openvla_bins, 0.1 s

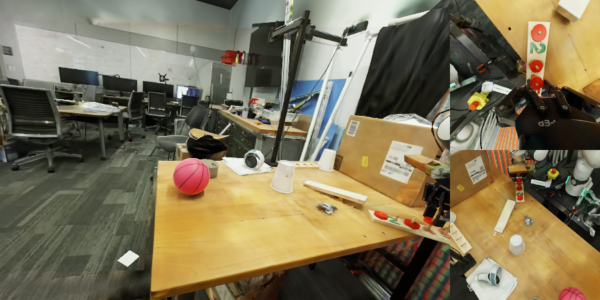R 628 207 547, -13 95 29, 34 -23 91, 36. Camera 330, 13 -95 -29

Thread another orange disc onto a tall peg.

127 129 130 128 128 128 0
